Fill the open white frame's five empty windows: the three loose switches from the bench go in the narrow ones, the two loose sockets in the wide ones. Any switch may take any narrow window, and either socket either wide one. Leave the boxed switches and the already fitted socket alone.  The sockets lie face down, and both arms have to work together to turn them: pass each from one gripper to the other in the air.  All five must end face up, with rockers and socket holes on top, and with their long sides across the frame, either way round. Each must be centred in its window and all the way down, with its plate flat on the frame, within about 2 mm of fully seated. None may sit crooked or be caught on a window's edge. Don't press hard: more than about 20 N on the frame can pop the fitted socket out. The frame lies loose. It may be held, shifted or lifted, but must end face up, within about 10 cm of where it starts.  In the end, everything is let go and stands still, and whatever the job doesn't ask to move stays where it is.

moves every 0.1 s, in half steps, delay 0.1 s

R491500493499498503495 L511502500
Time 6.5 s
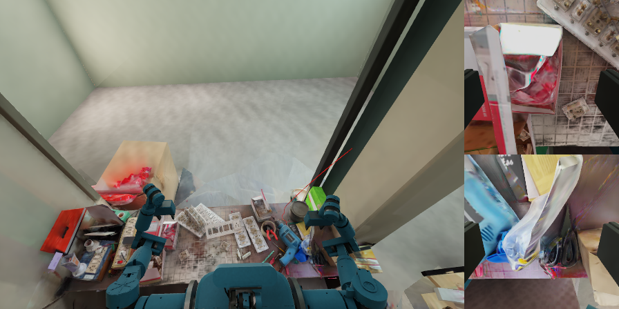C547 R608773358500600501600500503072e641757330 L396772374501600499600499504072e377755334

R477500490497496508495 L520502501
R452502476491490514500e511490500 L548504503e507494508
R432502462486486520500e515490500 L572506502e514492514
R419504448484484526500 L591510503
R401502440482482531500 L611510504500504500500
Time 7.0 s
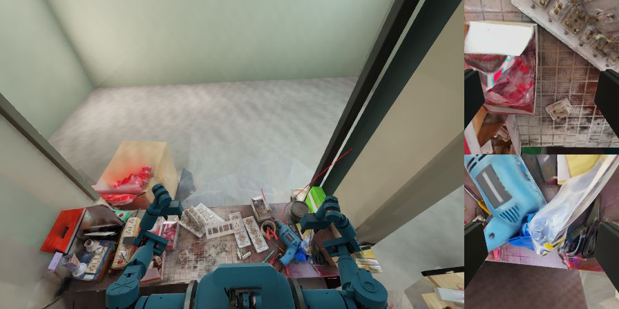C547 R597774351488599493599512509068e641757330 L408774374501600499600499505072e381754336

R392506439485490527500e470524495 L622510504
R392510444487500522500e467524493 L622512504e561486523
R397518457491520506500 L622512504e556480523
R395522468496540491500 L615510504501502502500
R394528477502558478500 L613508503
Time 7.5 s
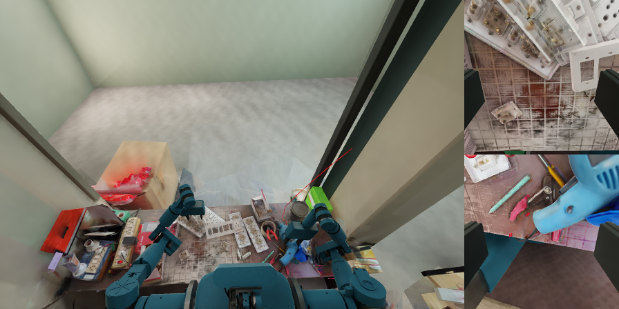C547 R568777337474595486596526494068e626763330 L444777376501600499600499503072e401752342

R395534485505572470500 L607508503501502502500
R394534488512578470500 L583508504e544478513
R394534488515580473500 L561506502e524478512
R394534486520580479500 L529502502
R394534486523582482500 L513500499
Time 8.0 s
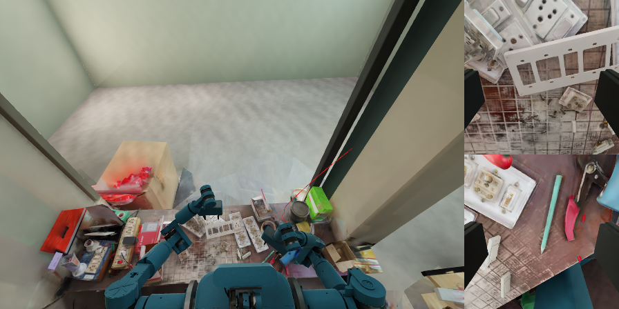C547 R541787335497599510567509426068e596765332 L464778376500600500600500502072e413748344

R389532492522578496500e391492480
R388528499520570507500e416488483 Le485492506
R391522519511566523500 Le483490507
R383518524503560540500 L494500502
R387516534494554550500
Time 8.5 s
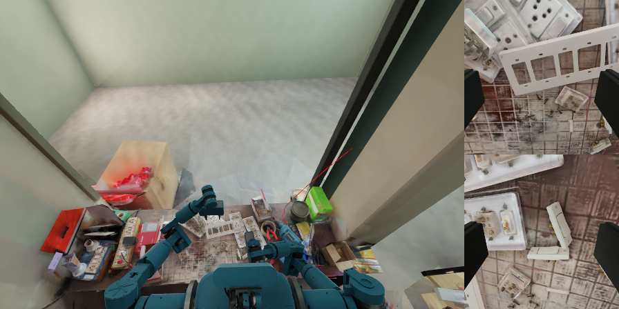C547 R512795338496597523501523403068e575767325 L464778377500600500600500503072e413746345

R384514537488550556500
R404512535484544547500e513514489
R420510527483534539500e514508499
R449506522491522525500
R470504512493512516500 Le489492504
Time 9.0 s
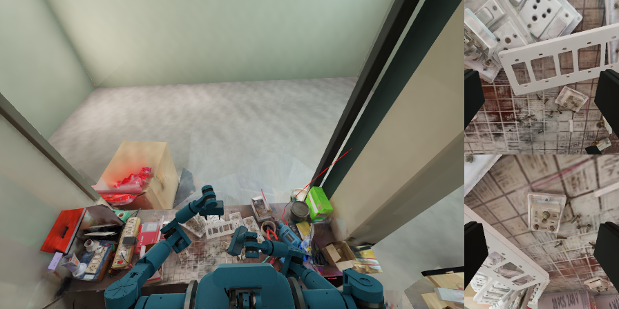C547 R488797346465592519461504408068e575771321 L464778376500600499600500502072e413746345

R484500504497504508500e508496510 Le489494504
R494498502e506490515
R497498503
R496498500
R496498500
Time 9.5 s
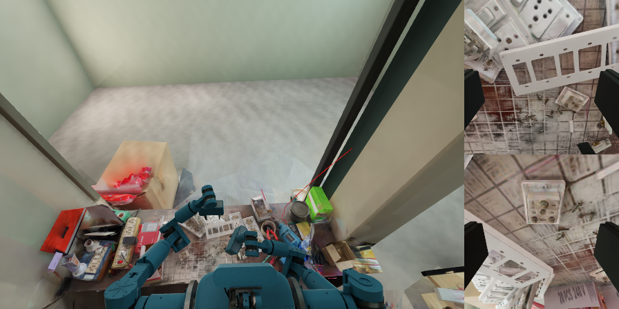C547 R487798346462591518458500409068e576772321 L464778376500600499600500502072e412745346

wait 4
R498504501500500500477
R496510501500500500477
R491524504500500500488
R485536506e515492516
R484540504e516488519
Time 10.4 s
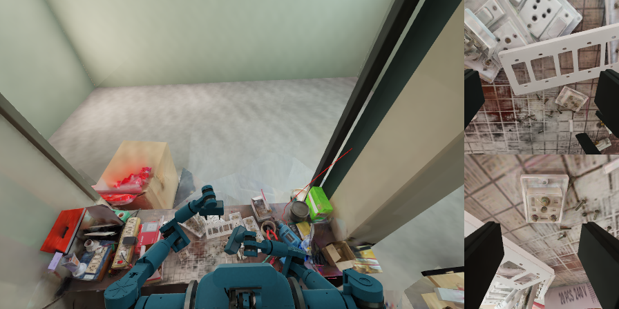C547 R484803346461590517459500409047e577771321 L464778376500600499600500502072e412745346

R487538510
R487530505
R493522503
R493520503e510490513
R493518503e510486520
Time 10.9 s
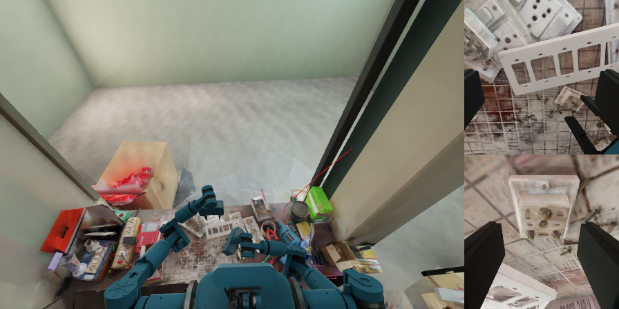C547 R481809348461591518458500409046e578771323 L464778376500600499600500502072e412745346

R497514508
R495514504
R496510501
R498506501e508490514
Re508488516
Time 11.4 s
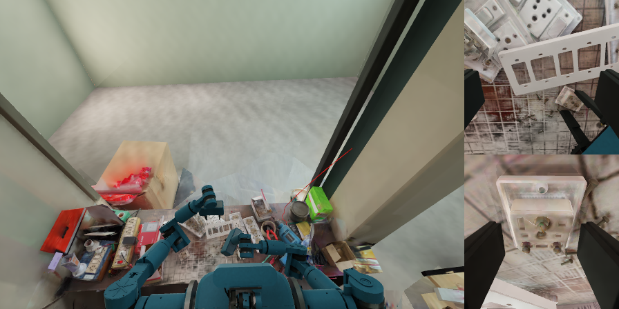C547 R479813348462591517459500409046e579769325 L464778376500600499600500502072e412745346

R501500504
hold
hold
hold
R500500500498500501478 L500500500500502500494
R500500500498500501478 L500500500500502500494
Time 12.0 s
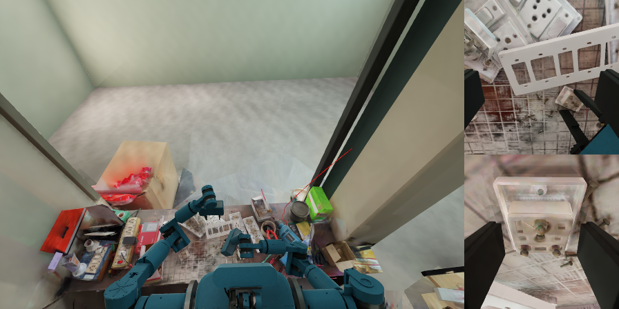C547 R479813348462591517459500409035e580768326 L464778376500600499600500502069e412745346

R500500500500500500488
R502500499500500500493
R500500500500500500493
R500500500500500500493
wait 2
R499464503505494502490 L498496501499500496500
R498428505512486502490 L498492501494502491500
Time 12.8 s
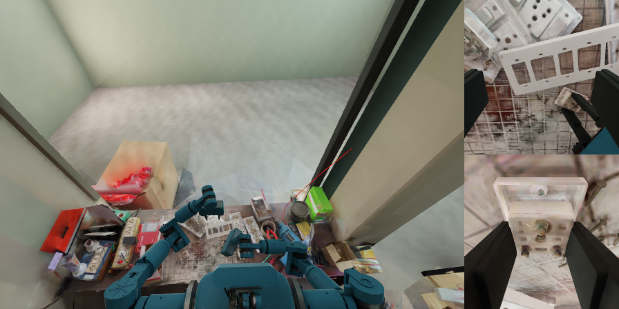C547 R479810349461590518460501408031e581766328 L464778376501600499600499502067e411745346

R495422510525470503490 L499478503487506484500
R494430513536456505490 L497468503482510477500
R497438519549446504490 L494458507477512468500
R496438523559438503490 L493452505473512463500
R496438523566438498490 L492446507474512461500
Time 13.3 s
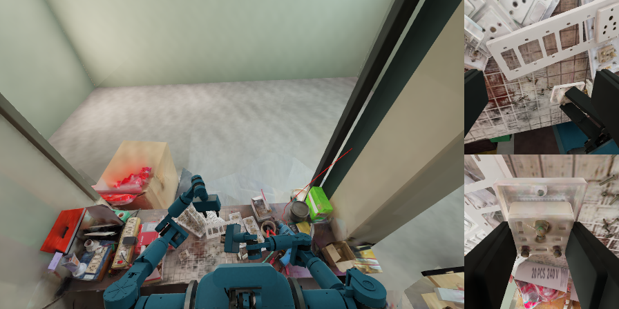C547 R478793352449581529496531405031e586760335 L463771377521596482597478495067e406742347

R496436523571440496490 L492446507475512458500e467472509
R496436523575444494490e539492511 L492446507475510458500
R499438524576448492490e536506499 L492446507475510458500
R496440517575454488490 L494446507476510456500
R495438521578458486490 L492444507478510455500
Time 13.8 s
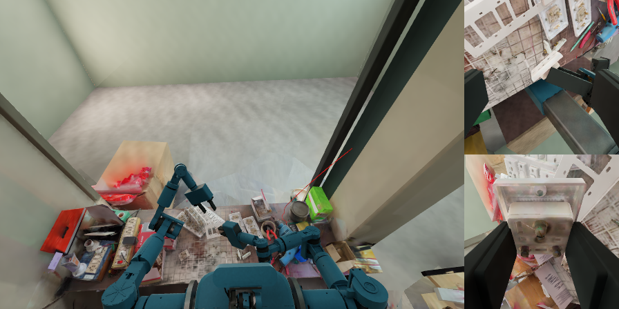C547 R476774358431555547543583465031e597754341 L462755378554571455577437494067e400734350

R495436521583462482490e524498501 L492446507479508457500
R498438522585468482490e522514491 L494446507479506457500
R494440517583474480490 L495456504484506463500
R495438521586478479490 L497464503486504471500
R494442517578482480490e512506497 L509480494490502480500
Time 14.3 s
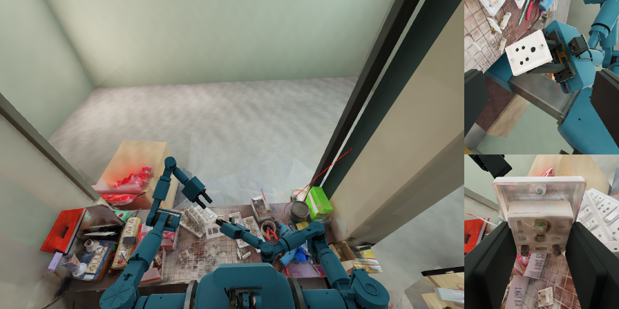C547 R473755363422525558557568547031e602750344 L460743380571539441550413503067e399729351

R498452518569490479490e509524486 L516496487496500489500
R498468512546496486490 L526510479
R498478507531496492490 L530516473
R500488504517498495490e505530481 L524514478
Re501546470 L515508488
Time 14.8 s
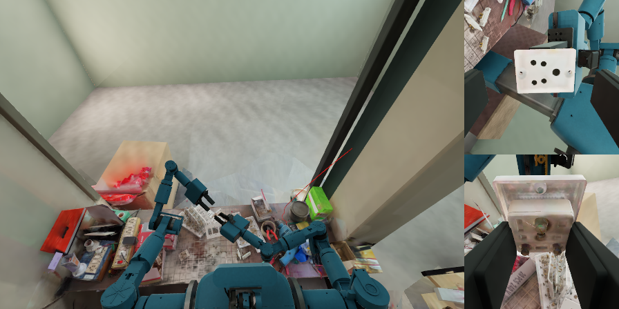C547 R473747366421510561560536572031e604750344 L465743375573534440545411504067e400734349

L507504495
hold
hold
hold
L507500495
L512500491
